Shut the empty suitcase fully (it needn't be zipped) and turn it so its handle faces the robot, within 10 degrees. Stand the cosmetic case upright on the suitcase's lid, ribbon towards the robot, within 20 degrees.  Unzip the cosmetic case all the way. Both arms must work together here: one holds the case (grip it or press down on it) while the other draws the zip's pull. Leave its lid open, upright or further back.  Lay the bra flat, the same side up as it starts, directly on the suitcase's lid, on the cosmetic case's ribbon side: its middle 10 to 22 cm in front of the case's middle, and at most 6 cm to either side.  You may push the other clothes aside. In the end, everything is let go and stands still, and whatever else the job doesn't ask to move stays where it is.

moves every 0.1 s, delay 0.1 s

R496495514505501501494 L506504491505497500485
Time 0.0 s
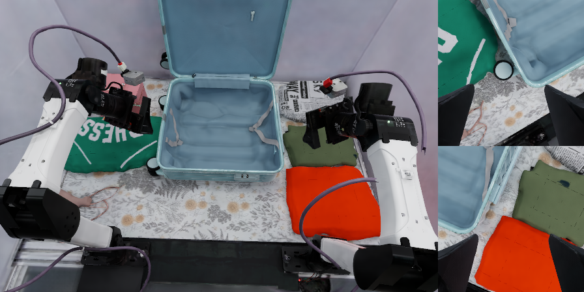C559 R573649353471572563591501541090 L446653360543580542587476456091

R492490528509503503494 L512507482510495500485
R490486539513504504495 L516507476514493500488
R489482549517505505494 L520497480521492499483
R490478553519506505494 L520493488525490499484
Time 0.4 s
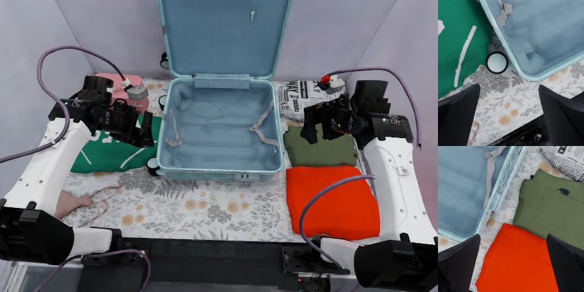C559 R571649359470569566592501540084 L448659351541579545588478458074

R490475554520506505495 L518497491523489498488
R490474555521506505493 L518499492522488498484
R490472556521507505494 L517498493522486497485
R490470554522507505500 L517498493522486497489
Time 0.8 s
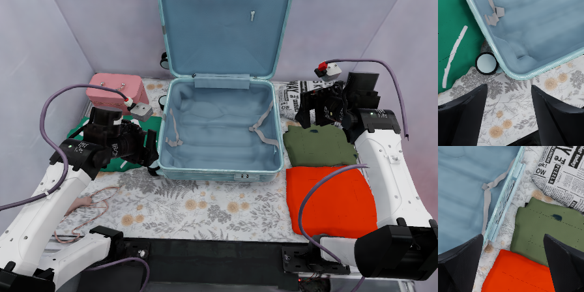C559 R568645372471559576593499536075 L454662342538570560590486459052

R490469555522507506494 L516496492522485497484
R490466556523507506494 L515495492523484496484
R491465555523507506495 L513496492522483496488
R490462555524507506493 L512497491522482495483
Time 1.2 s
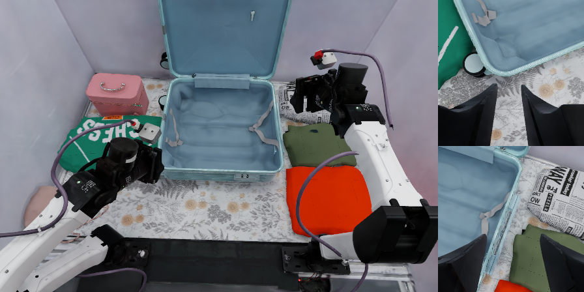C559 R565643385472547584595499532068 L461666333535559573592493461031

R490456555526507506494 L510495491523481495485
R491451554527507506500 L509495491522480494488
R491447555528507506494 L508495489523479493484
R490442555529507506494 L507493489523478492485
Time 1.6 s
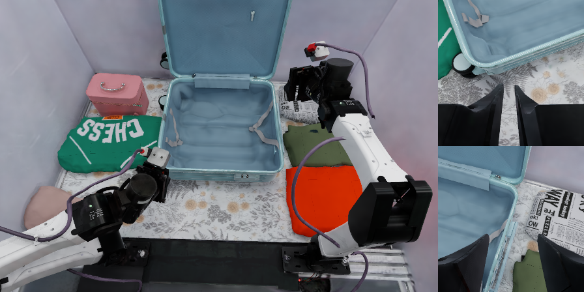C559 R562642398475536590596498528061 L467669325532545583593500464013

R490441553528507506495 L506494489523478492491
R490442552528507507493 L500493496518480493500
R491443551528507507493 L493491503513483493500
R493444547527507507495 L488489508509486493500
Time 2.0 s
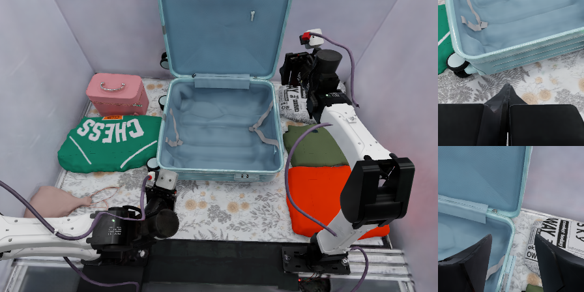C559 R558637413478520595597497523053 L472670320525531592596502473000

R495449535523506506500 L489491507506490495500
R496450528521505506494 L492493505505493497500
R497450524520505505494 L493494504504494498500
R497451524520504505500 L494496503503496500500
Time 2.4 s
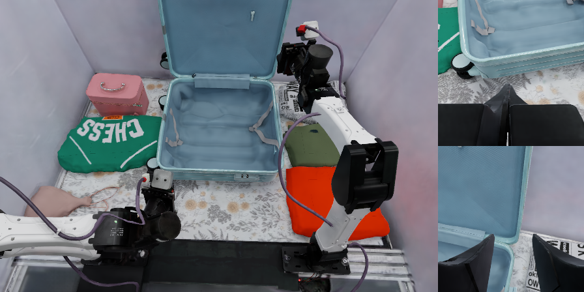C559 R557633423481508598598498519047 L471668321520526594598497480000

R497456521518504505500 L496498502502498500500
R497461517515504504500 L498499501
R498462514514503504500
R498461512514503504500
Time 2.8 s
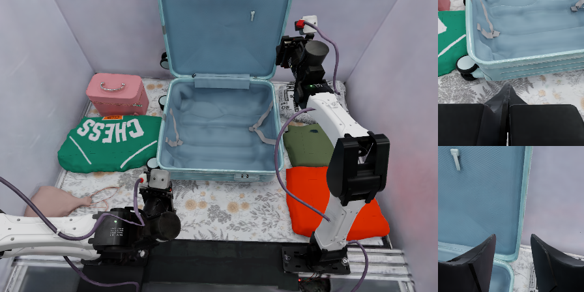C559 R556630429484500599599498516045 L469667322517524596598497483000

R499462511514503504500
R499464512513503504500
R498466511513502503500
R499467508512502503500
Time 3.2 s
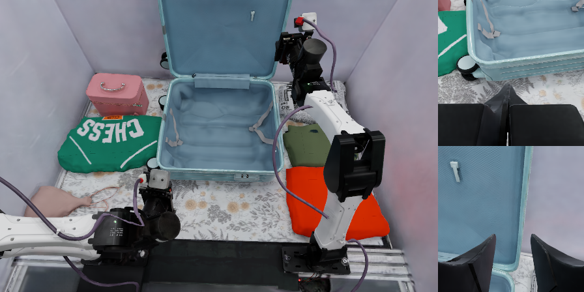C559 R555628432485495599599498515045 L469668322517524596599497483000

R499468504511502503500
R500468502510502503500
R500468502510502503500
R500468502509501503500
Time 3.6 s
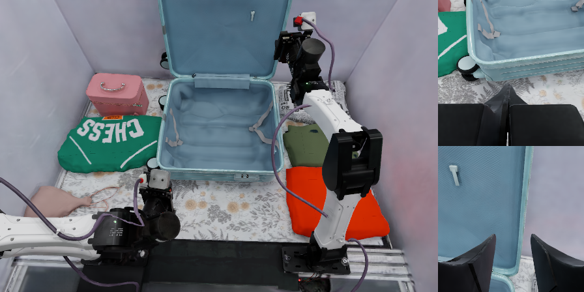C559 R555628433486494599599498514045 L469667322517523596598498483000

R500468502509501502500
R500472501508501502500
R500482500506501501500
R500494500
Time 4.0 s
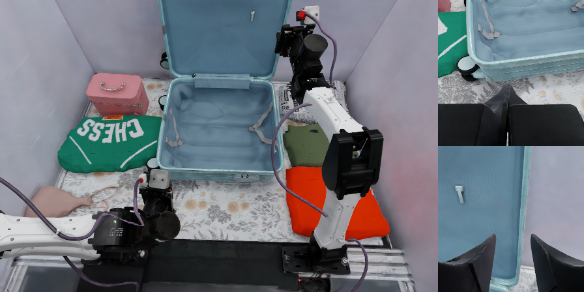C559 R555620433487486598599499513045 L469667322517523596598497483000

hold
R500503500
R500504500
R500504500
R500504500
R500504500
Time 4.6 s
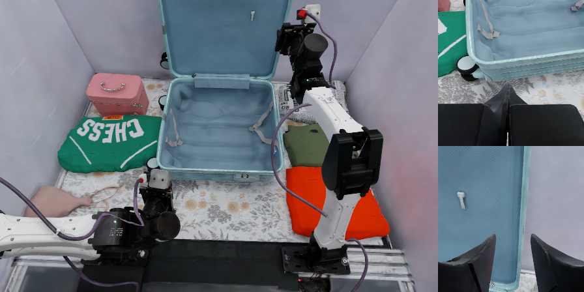C559 R555619433487484598599499513045 L469667322518524596598497483000

R500503500
R500503500
R500503500
R500504500
R500503500
R500503500
R500503500
R500503500
R500503500
R500503500
R500504510
R501505520
R501504520
R500502521500499500493
R501498517500499500493
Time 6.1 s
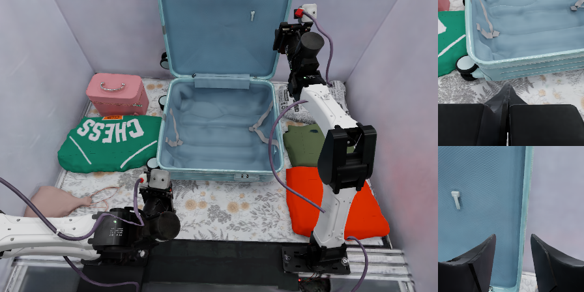C559 R555622438487486598599499513044 L470668322518524595598497482000

R503490517502499501495
R504490512
R505493510
R505494510
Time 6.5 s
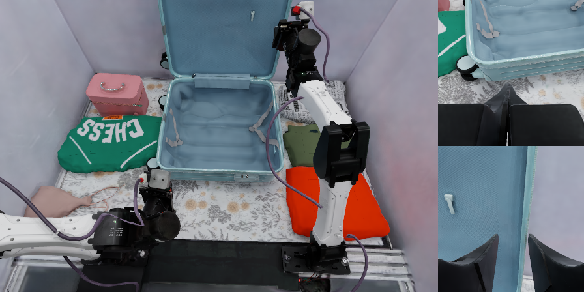C559 R554623443487486598599499513039 L470668322518524595598497482000

R505493511
R504493511
R505495510
R504494510
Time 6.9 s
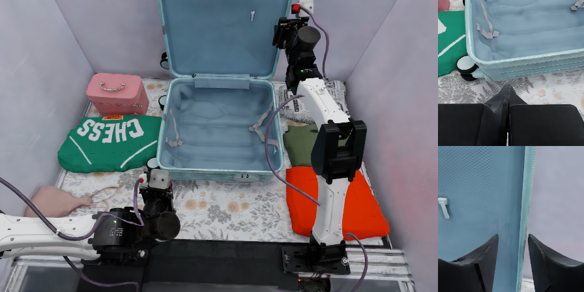C559 R555623446487486598599499513039 L470668322518524595598497482000

R505494508
R504493505
R504493502
R504492501501499500461
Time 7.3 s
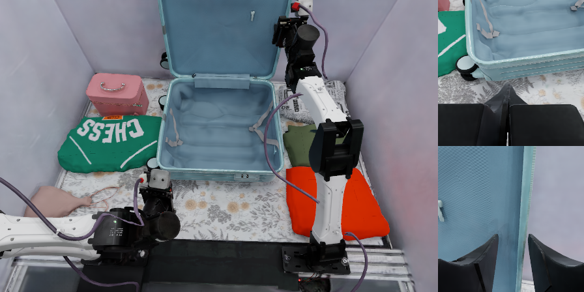C559 R555624448487487598599499513039 L470668322518524595598497482000

R504491501502499500461
R504491501502499501475
R497490499502498501492
R495491499502497501492
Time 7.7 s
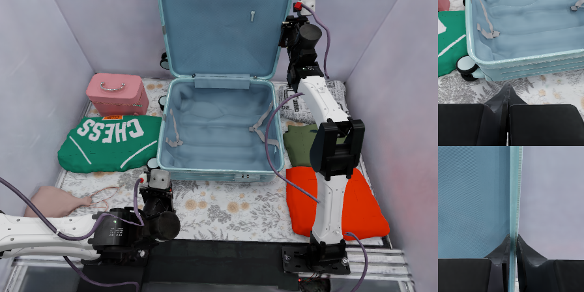C559 R557624448489488599599499511008 L470668322518524595598497482000

R495491499502498501492
R495491499503498501492
R495491499503498501492
R495491499503498501492
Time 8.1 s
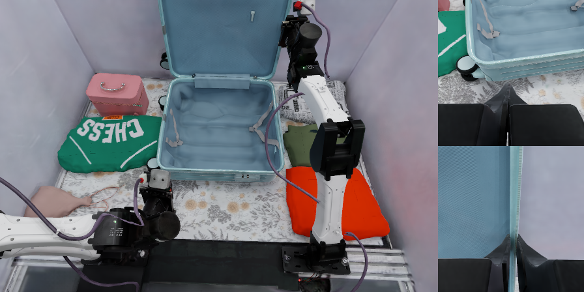C559 R557624448489489599599499511008 L470668322518524595598497482000

R495491499503498501493
R496491499503498501493
R496491499503498501493
R496491499504498501493
R495491499504498501493
R495491499503498501493
R496491499504498501493
R496491499504498501493
R496491499504498501493
R496490484507498502493
R496488469511498502493
R496489467511498502493
R498490458510498502492
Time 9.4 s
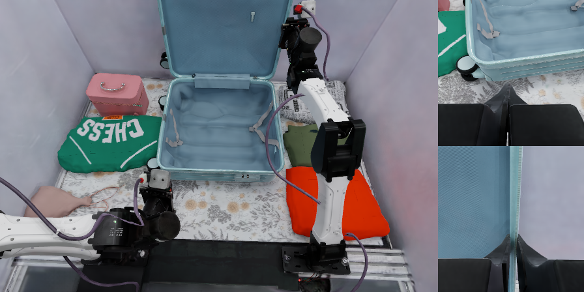C559 R557623446489483598599498511008 L470668322518524595598497482000

R499492454510498503492
R499492458508498503492
R498495454508498503492
R497497452509498504492
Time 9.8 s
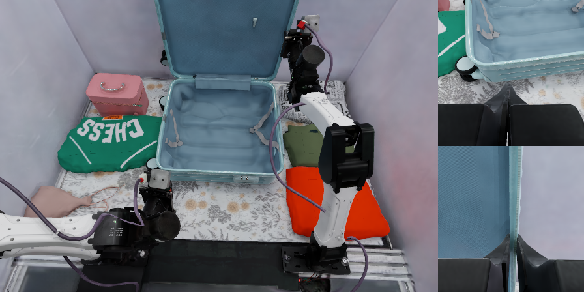C559 R558622436489473596599497511008 L470668322518524595598497482000

R496497457508498504492
R496501454509498504492
R496503453510499505492
R497503457508499505492
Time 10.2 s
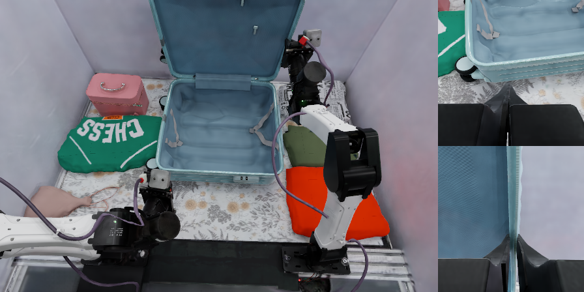C559 R557623426488464593599496511009 L470668322518524595598497482000

R497507455508499505492
R497510454509498505491
R497509459508498505491
R498509460505495505514
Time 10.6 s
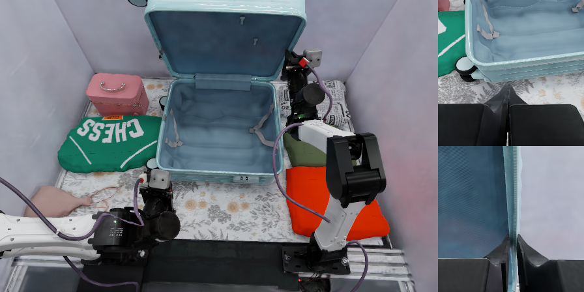C559 R557626415488455589599495511009 L470668322518524595598497482000

R499509463503491505500
R501509464498484503523
R506503468495480501512
R507501471492476498527
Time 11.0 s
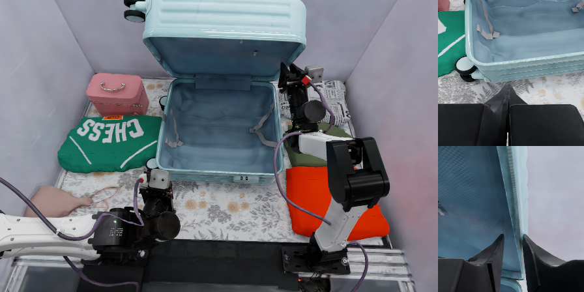C559 R555630407480454586598497521028 L470668322518524595598497482000

R508504472489475497520
R508512471486477496527
R509512468486478495514
R512513465486479494522
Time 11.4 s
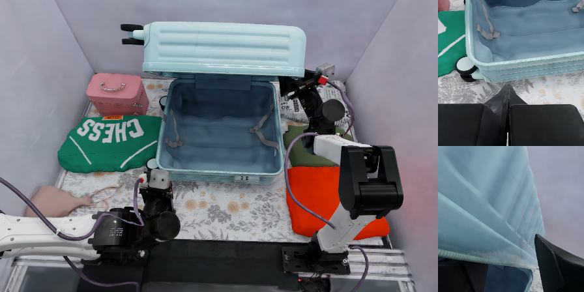C559 R555632401455464581588496547059 L470668322518524595598497482000

R511513464486480494512
R511519461486485493512
R507526458486489493500
R505522466489495495500
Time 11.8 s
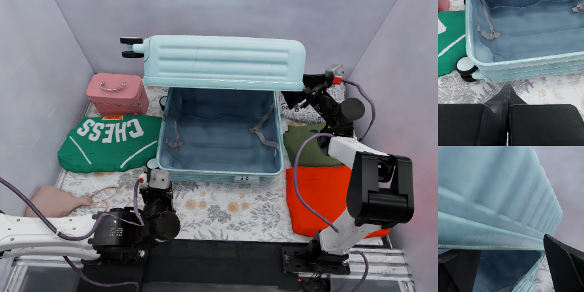C559 R556637392436478573576497566078 L470668322518524595598497482000

R504525467491498494500
R504527469492500493500
R505526470494502493500
R505529469494502492500
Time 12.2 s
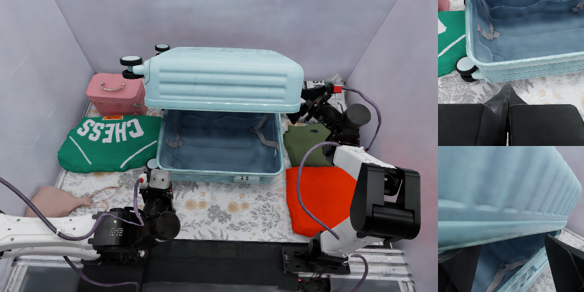C559 R556645383429490570570502571079 L470668322518524595598497482000

R504531468495502491500
R504527471495502491500
R503533473494502491500
R502537475494502491500
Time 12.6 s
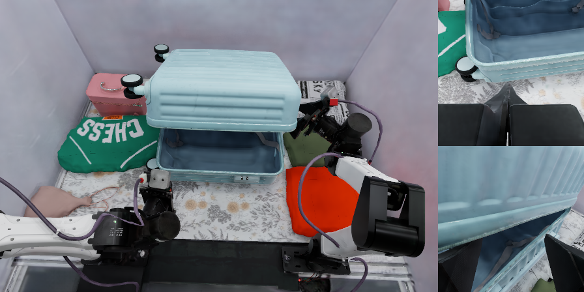C559 R557653376429500570570502571079 L470668322518524595598497482000

R501533479495502492500
R501538479494502492500
R500539479495501491500
R499531481497501492500
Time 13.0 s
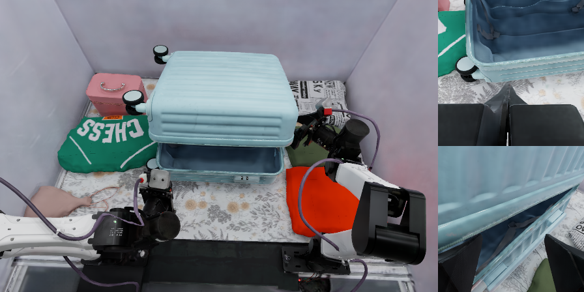C559 R558664371429510570571503571079 L470668322518524595598497482000

R498533481497501492500
R498532483497501492500
R498531485498500493500
R498529488499498494500
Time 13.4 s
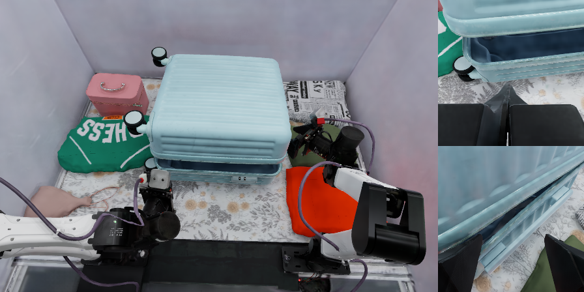C559 R559674368431519570572503569079 L470668322518524595598497482000

R505522491502495497500
R510520491502492500500
R522514491502493501500
R533512492501496501500
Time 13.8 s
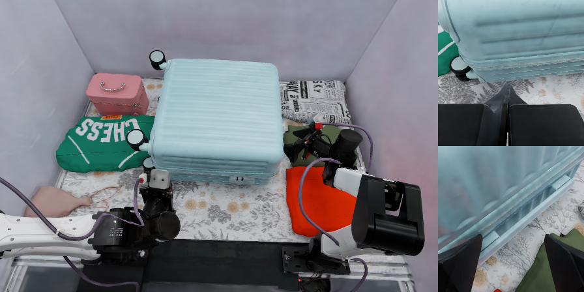C559 R561679367429520568570503572079 L470668322518524595598497482000

R528507496498499504500
R519506498494501508500
R506511497487502513500
R500512498483505517500
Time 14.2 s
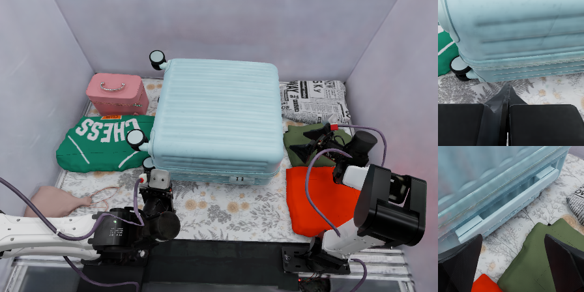C559 R570680367428517568569507572079 L470668322518524595598497482000

R500509501481508519494
R501506504481509520494
R502505505481510521493
R503505507480511521500
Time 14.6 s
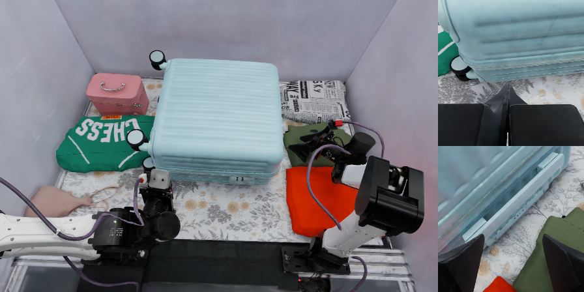C559 R569683368428515568568531566074 L470668322518524595598497482000

R503505507480512521500
R504504509480513520500
R504505509480513520495
R504505509480514520495
